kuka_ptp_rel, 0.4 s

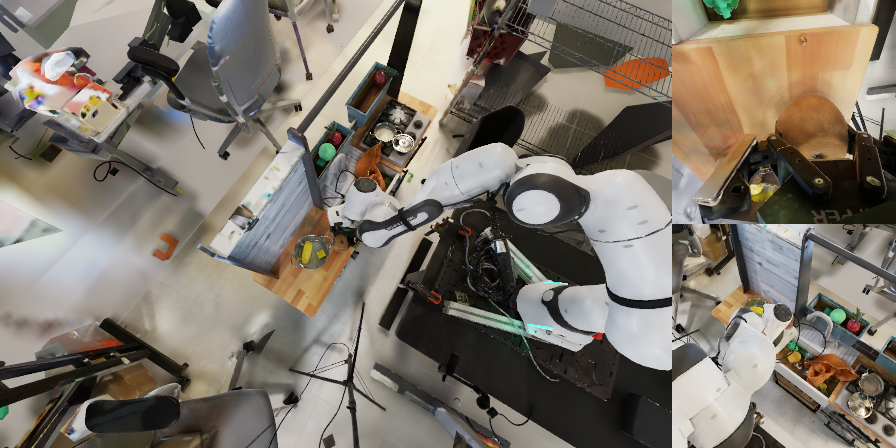R joints -24 73 32 -88 -19 151 -81, 650 131 135, -1 38 -93, -100 5 4, 63. Camera 558 315 1152, 14 -22 -96, -85 -53 0

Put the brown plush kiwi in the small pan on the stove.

PTP_REL {A1 -5.65, A2 -6.88, A3 2.56, A4 -6.99, A5 -0.32, A6 -1.66, A7 -0.21}
GRIP(22.8)
